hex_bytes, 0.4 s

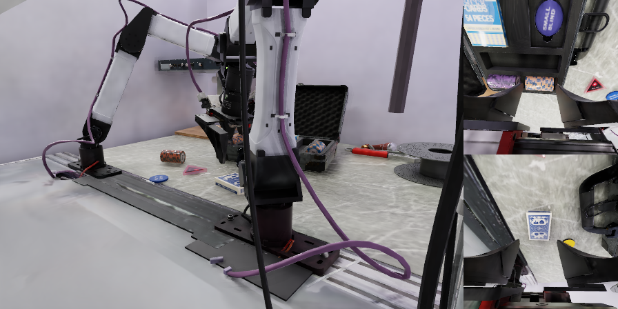R 7 181 694, -18 96 19, 78 2 63, 86. L 14 180 959, 31 94 -13, -45 2 -89, 78. Camera 264, 0 26 97, 100 1 0

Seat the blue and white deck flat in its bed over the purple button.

80080080080080080000080B7FF7FB80A80480B1EA
